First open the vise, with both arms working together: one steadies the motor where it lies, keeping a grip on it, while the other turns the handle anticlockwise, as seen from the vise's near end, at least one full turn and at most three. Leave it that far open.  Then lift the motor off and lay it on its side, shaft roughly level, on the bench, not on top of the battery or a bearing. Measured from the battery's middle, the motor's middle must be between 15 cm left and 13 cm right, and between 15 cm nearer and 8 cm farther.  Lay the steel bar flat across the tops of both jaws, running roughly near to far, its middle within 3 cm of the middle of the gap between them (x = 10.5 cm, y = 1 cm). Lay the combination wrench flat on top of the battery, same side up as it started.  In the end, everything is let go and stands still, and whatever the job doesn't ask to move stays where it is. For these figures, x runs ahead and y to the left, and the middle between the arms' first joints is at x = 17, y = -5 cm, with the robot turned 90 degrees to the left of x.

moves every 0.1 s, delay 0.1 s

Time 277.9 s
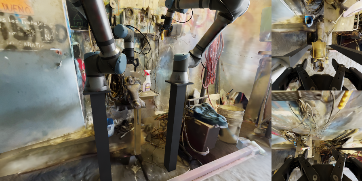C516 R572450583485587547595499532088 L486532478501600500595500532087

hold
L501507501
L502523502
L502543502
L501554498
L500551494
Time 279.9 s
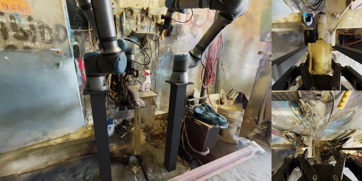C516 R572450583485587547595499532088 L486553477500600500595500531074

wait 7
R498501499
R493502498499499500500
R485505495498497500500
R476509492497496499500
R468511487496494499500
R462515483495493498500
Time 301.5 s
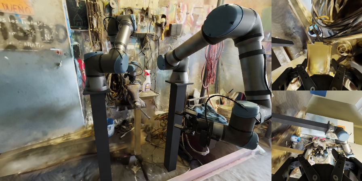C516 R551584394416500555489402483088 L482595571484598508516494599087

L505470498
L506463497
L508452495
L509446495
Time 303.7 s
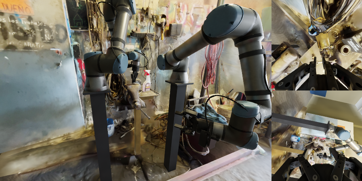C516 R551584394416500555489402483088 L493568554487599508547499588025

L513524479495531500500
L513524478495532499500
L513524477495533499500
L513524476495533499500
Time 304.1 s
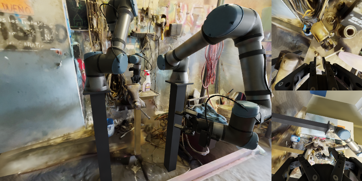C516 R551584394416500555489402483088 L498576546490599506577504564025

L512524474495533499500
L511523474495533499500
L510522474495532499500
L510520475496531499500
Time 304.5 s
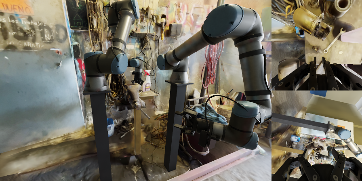C516 R551584394416500555489402483088 L502585537494600503596505527025

L508518476496529499500
L507516478497526499500
L506515481497523499500
L506513483498520499500
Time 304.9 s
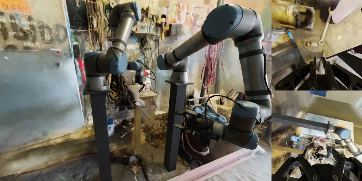C516 R551584394416500555489402483088 L505591529496600501600504491025

L505510486498517499500
L503507489498512499500
L502504493499507499500
L501502497499503500500
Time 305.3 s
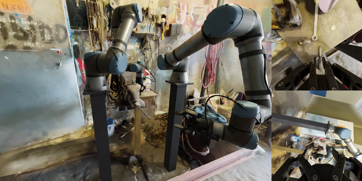C516 R551584394416500555489402483088 L506594525497600499596503472025

hold
hold
hold
hold
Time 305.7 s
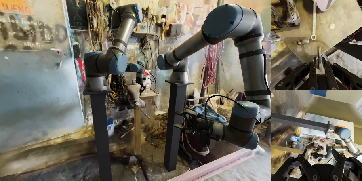C516 R551584394416500555489402483088 L506594524497600499596502471025

L500502499
L500502500
L500503500
L500503500
L500503500
L500502500
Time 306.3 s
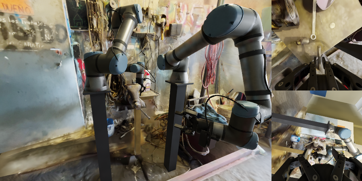C516 R551584394416500555489402483088 L506596524497600499595503470025

L500502501
L500502501
L500502501
L500502500
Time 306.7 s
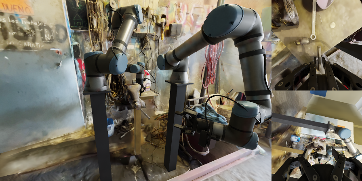C516 R551584394416500555489402483088 L506596524497600499595503470025

L500502500
L500502500
L500502500
hold
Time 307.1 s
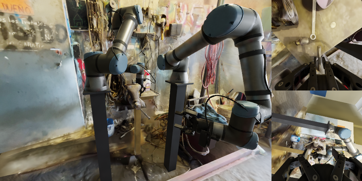C516 R551584394416500555489402483088 L506597524497600499595503470025

L500502501
hold
hold
L500501500
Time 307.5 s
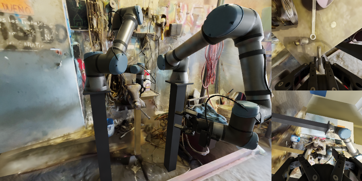C516 R551584394416500555489402483088 L506598524497600499595503470025

hold
hold
L500501500
hold
L500502500
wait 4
L500499500
L500498499
L500497499
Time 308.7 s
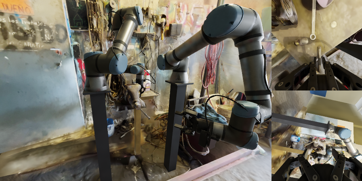C516 R551584394416500555489402483088 L506598524497600499595503470025

L500498499
L500498500500500500475
L500498500500500500475
L500497500500500500476
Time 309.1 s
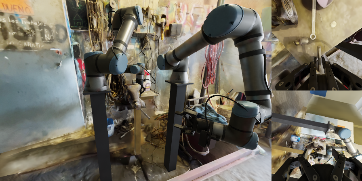C516 R551584394416500555489402483088 L506598524497600499595503470017

L500498500500500500490
L500499500500500500490
L500500500500500500490
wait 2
L500493500
L500487500
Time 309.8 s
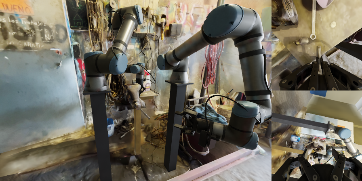C516 R551584394416500555489402483088 L506597524497600498595503470010

L500471500
L500460500
L499445493500492500490
L497440486500484500490
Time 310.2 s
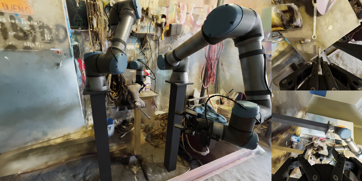C516 R551584394416500555489402483088 L506586524497600498596503471010

L494438476500478500490
L492441471501478500490
L490445463500478500490
L489447460500478500490
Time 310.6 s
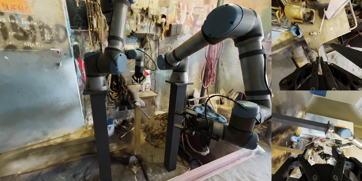C516 R551584394416500555489402483088 L504565515497600498600503496010

L488449457500478499490
L488450457501478500490
L493469472500486500490
L498487488500494500490
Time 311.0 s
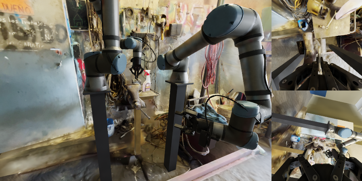C516 R551584394416500555489402483088 L500546500498600498597503523010

hold
hold
hold
hold
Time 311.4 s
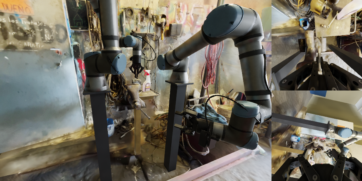C516 R551584394416500555489402483088 L500545499498600497597503526010

L495501481499500499490
L483507440497498497490
L473516403495497496490
L475519410495496496490
L487512452497498498490
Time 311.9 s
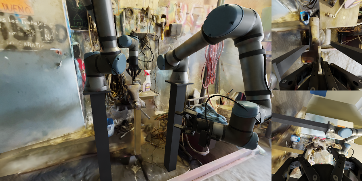C516 R551584394416500555489402483088 L493548476502600493596500528010

L496504487
L500500500
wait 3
L500501500
hold
L500502500
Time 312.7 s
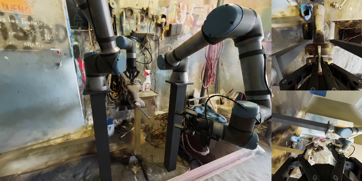C516 R551584394416500555489402483088 L491550469503600492596500529010

hold
L500502500
L500502500
L500502500
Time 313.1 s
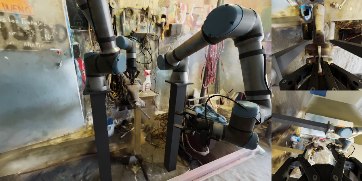C516 R551584394416500555489402483088 L491551469503600492596500529010

L499502500
L499502500
L499502500
L500502500
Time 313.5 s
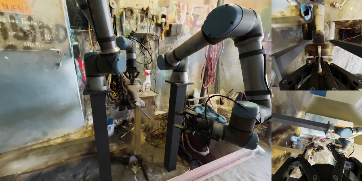C516 R551584394416500555489402483088 L491551469503600492596500529010

hold
L500502500
L500502499
L500502499
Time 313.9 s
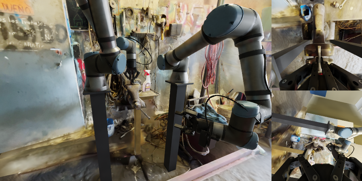C516 R551584394416500555489402483088 L491552469503600492596500529010

L500500500
hold
L500499500
hold
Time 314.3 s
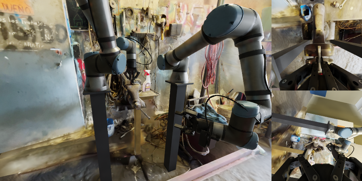C516 R551584394416500555489402483088 L491552469503600492596500529010

L500499500500500500518
L500500500500500500518
L500500500500500500518
L500500500500500500507
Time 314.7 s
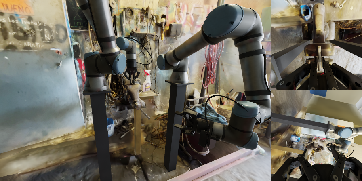C516 R551584394416500555489402483088 L491552469503600492596500529024

hold
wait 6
L500496500
L500492500
L499481503
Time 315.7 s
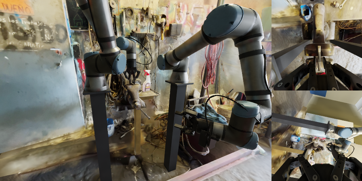C516 R551584394416500555489402483088 L491551469503600492596500529028

L498473506
L499463518
L500461527
L500474522
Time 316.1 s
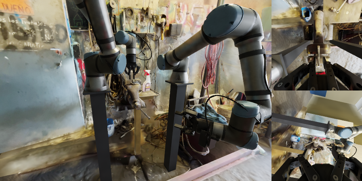C516 R551584394416500555489402483088 L491541473503600492596500529028

L500489510
L499500500
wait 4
L501501502
L503502508502501499500
L506504519503503499500
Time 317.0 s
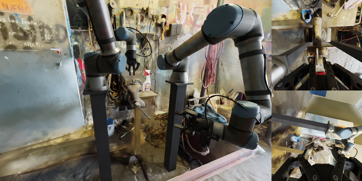C516 R551584394416500555489402483088 L491536477503600492596500529028

L509506530505505498500
L512509539506507499500
L515512547507508498500
L517515553508510498500
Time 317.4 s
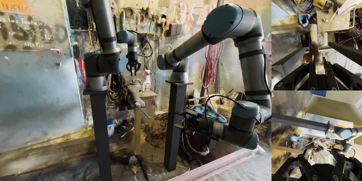C516 R551584394416500555489402483088 L494539488504600498597496523028

L518520558509510498500
L518524561511511498500
L518529563511511499500
L518533563511512499500
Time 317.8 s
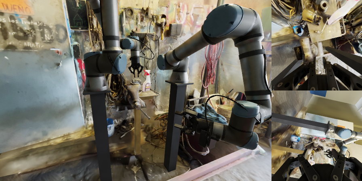C516 R551584394416500555489402483088 L501546509507599509599492509028

L517537562512512500500
L516540559512513500500
L514543554512513500500
L512545549512512500500
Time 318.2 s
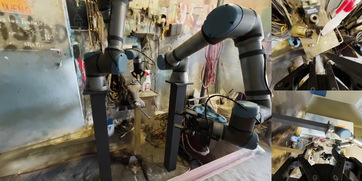C516 R551584394416500555489402483088 L507560531510597522599492492028

L509546543512511501500
L507546537512510502500
L505544530511510502500
L503541523510509502500
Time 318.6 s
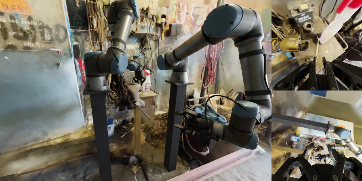C516 R551584394416500555489402483088 L510576546513593535597495477028

L502537518508508502500
L501532514507506502500
L500527510506505501500
L499520506505504501500
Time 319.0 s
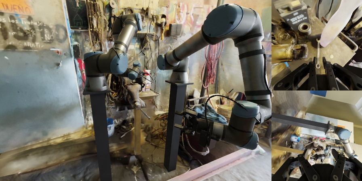C516 R551584394416500555489402483088 L511589553514589543595500468028

L499512504503502501500
L500505502
hold
hold
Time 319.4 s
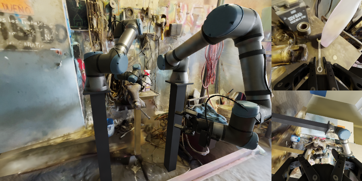C516 R551584394416500555489402483088 L510594554514588546594503466028

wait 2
L501501500
L501502500
L500503500
L500503500
L500502500500499500500
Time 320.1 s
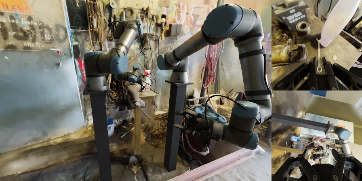C516 R551584394416500555489402483088 L511594554515588546594503466028

L500502500
L500502500500498500500
L500503500
L500503500
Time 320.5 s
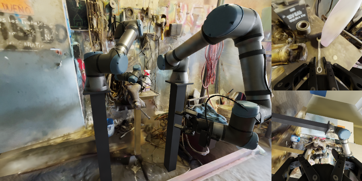C516 R551584394416500555489402483088 L511595554514588546594502467028

L500503500
hold
hold
L500501500
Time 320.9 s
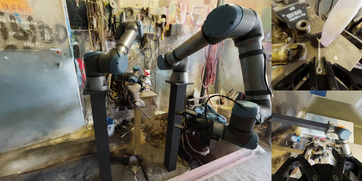C516 R551584394416500555489402483088 L511596554514588546595502467028

hold
L500502500
hold
hold
L500501500
hold
L500502500
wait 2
L500501500
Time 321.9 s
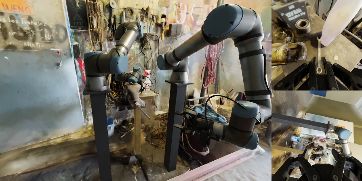C516 R551584394416500555489402483088 L511597554514588546595502467028

hold
L500502500
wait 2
L500501500
hold
L500502500
L500500500
hold
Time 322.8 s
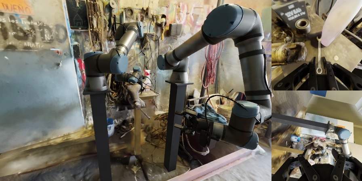C516 R551584394416500555489402483088 L511597554514587547595503467028

L500499499
hold
L500498499500500500472
L500498500500500500472
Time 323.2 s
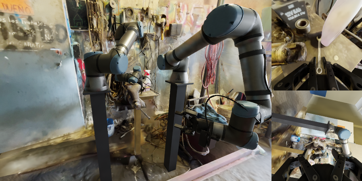C516 R551584394416500555489402483088 L511597554514588546595503467027

L500498500500500500474
L500498501500500500490
L500498501500500500490
L500499501500500500490
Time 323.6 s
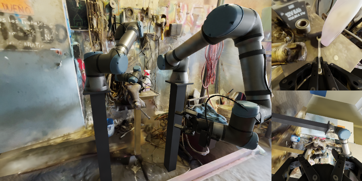C516 R551584394416500555489402483088 L511597554514588546595503467009

hold
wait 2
L499494500500496500490
L498488500500493500490
L497471501500489500490
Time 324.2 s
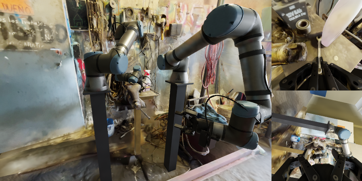C516 R551584394416500555489402483088 L511596554512588547595503470009

L496459501500488500490
L490445502501483500490
L484440502500480500490
L477438509500478500490
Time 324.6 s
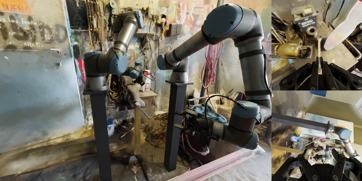C516 R551584394416500555489402483088 L508581555504587548599503487009

L474440515500478500490
L473445527501478500490
L475447534501478500490
L484449542500478500491
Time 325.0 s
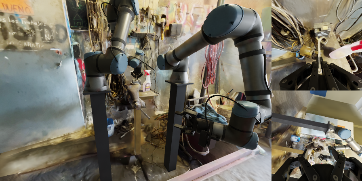C516 R551584394416500555489402483088 L499560561491587548599503515009

L490449543500478500490
L497468529500486500490
L498486512500494500490
hold
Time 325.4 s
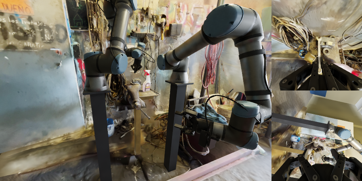C516 R551584394416500555489402483088 L496544574480587545593503536009

hold
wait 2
L500501502500499500490
L502503507500496499490
L503506513499492498491
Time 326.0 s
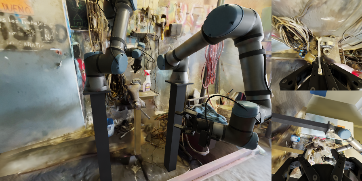C516 R551584394416500555489402483088 L496545574480587544593503537009

L505509520498488497491
L507511525497485497491
L508513531497481497491
L508515533497478497491
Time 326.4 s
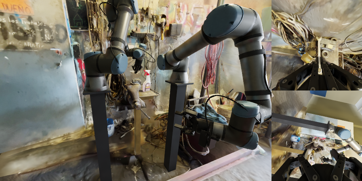C516 R551584394416500555489402483088 L498547582477589539586500551009

L509517535497476497491
L509518535497474498491
L509519535497473499491
L508520533498472500491
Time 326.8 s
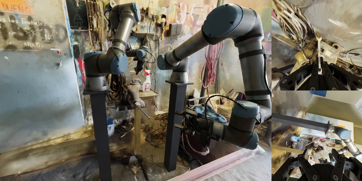C516 R551584394416500555489402483088 L501553595470591527567500575009

L507520530499472501491
L506519527500472502491
L506518524500472503491
L505517520500473503491
